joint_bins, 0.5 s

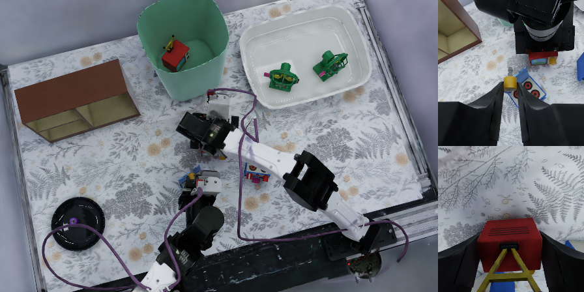R joints 44 135 114 -57 23 62, 383 9 38, 41 -16 -90, -36 -93 0, 77. L joints -57 64 43 -9 -41 -5, 262 100 200, 91 -19 -37, -29 -92 -26, 17. Camera 57 88 1387, 22 -6 -97, -27 -96 0

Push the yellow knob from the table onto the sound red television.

128 128 128 128 128 128 101 128 128 128 128 128 128 0
